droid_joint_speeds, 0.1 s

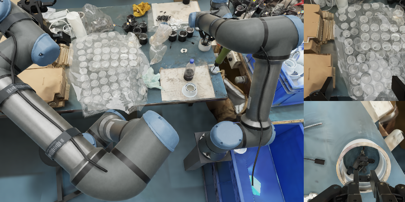R joints -88 -125 -84 -61 90 35, 690 -416 62, 0 0 -100, -56 -83 0, 20. L joints -44 -53 -110 -85 70 41, 373 363 430, 49 0 -87, 0 -100 0, 88. Camera -194 24 961, 46 -3 -89, -9 -100 -1

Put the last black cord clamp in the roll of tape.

[0.00, -0.08, -0.05, 0.12, 0.00, 0.00, 0.79, 0.00, 0.00, 0.00, 0.00, 0.00, 0.00, 0.00]
